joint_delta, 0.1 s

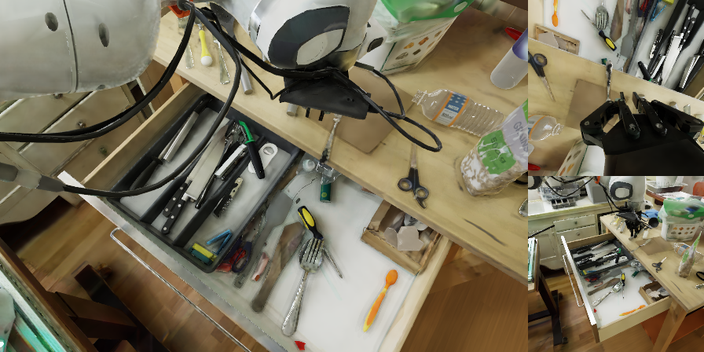R joints -25 46 9 -68 -3 115 -43, 726 -245 293, 6 4 -100, -42 91 2, 20. Camera 333 -448 850, 34 30 -89, 65 -76 0

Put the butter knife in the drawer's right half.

R491512491517505506505500
